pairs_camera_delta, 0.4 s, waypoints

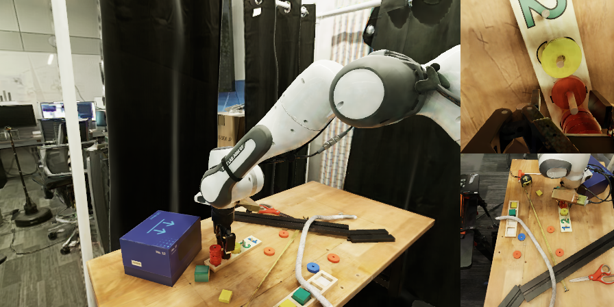R -20 317 828, 2 97 24, 38 22 -90, 52. Camera 537, -2 -97 -24

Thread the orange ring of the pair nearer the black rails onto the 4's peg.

position x=+23 y=-61 z=-16 rotation rx=-0.1 ry=+1.5 rz=+0.1 grip=+1
